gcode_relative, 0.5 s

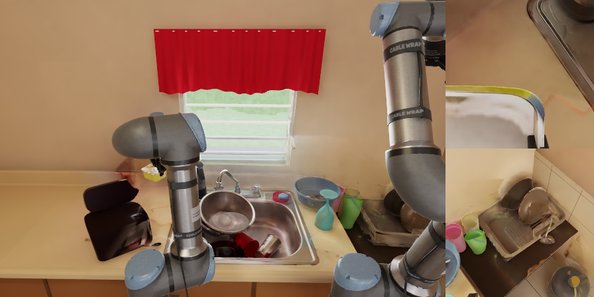R 289 -558 712, 43 -37 -82, -65 -76 0, 87. L 604 392 203, 21 7 -98, -53 -83 -17, 4. Camera -640 66 875, 92 2 -40, 2 -100 0

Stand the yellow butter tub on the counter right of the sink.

T1 G91 G1 X0.0 Y0.0 Z0.0 A0.0 B0.0 C0.0 S87.3
T2 G91 G1 X-48.8 Y-52.8 Z45.5 A-0.1 B0.0 C-5.3 S0.0
